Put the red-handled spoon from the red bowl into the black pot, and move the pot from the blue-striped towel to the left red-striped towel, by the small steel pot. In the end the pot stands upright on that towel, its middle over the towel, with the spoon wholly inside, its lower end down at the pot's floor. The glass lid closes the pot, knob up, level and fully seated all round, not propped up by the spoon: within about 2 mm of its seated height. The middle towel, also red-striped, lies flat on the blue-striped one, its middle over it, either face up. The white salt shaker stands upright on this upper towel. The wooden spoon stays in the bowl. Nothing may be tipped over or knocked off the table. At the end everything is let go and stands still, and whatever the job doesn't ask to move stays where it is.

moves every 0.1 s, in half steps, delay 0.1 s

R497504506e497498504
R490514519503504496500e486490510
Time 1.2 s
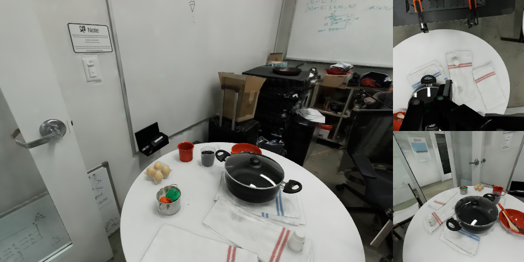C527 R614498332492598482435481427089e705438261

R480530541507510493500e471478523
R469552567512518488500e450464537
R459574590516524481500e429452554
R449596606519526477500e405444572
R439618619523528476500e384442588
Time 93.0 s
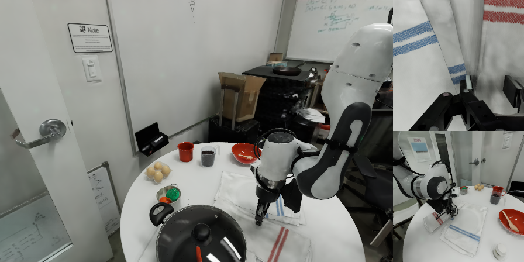C527 R560655366500600500446499416044e615495346

R504502503
R504502503
R504502501
R504502501
R504502501
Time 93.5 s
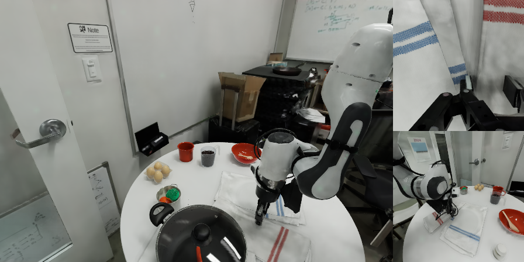C527 R560655366499600500445500416044e615495346

R504502501
R504502501500500498460
R502502498500500498460
R504502499500500498460
R506506499498500498468
R504508489496500497479
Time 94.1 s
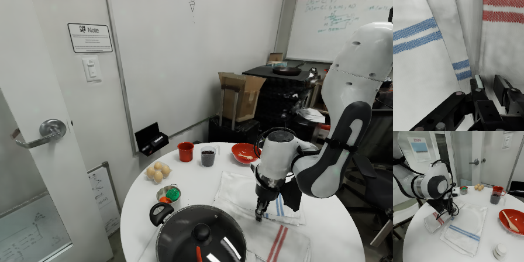C527 R560655368499600501445501416016e615494346

R501508482496500499489
R500508480496500499491
R499506482496500499491
R499506482496500499491
R499506482
R499506484
R499506484
R499506484
R501478486
R504450491
R508408510496496499491
R515370529496492499491
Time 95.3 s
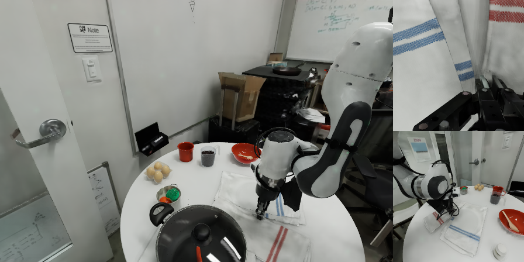C527 R561655368500600501445501416009e615495346

R522350557498488498491
R533346573498482498491
R539370576498478498491
R540396571498474500491
R538432568496470499491
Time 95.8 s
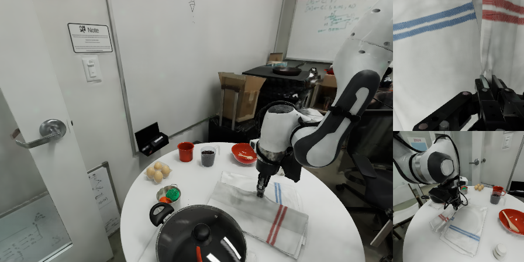C527 R562636381500600502450501413009e625482350

R534458567496468499491
R527480570496470499491
R520496577498472500491
R512514578498478502491
R506528576498484502491
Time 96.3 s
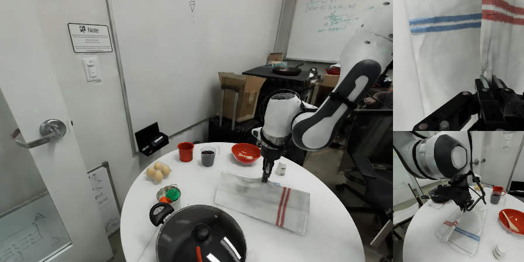C527 R570633395501600501464502407009e633482355

R502540574497490504491
R501546571497494504491
R496532554497494504491
R493530548497496504491
R492526541497496504491
